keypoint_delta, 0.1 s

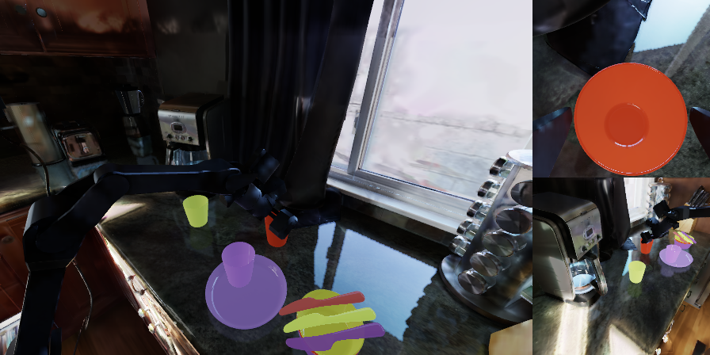R 36 391 484, 49 77 40, 63 0 -78, 86. Camera 478, 1 47 88, 100 -2 0

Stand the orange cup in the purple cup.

R502502501497499505504499498
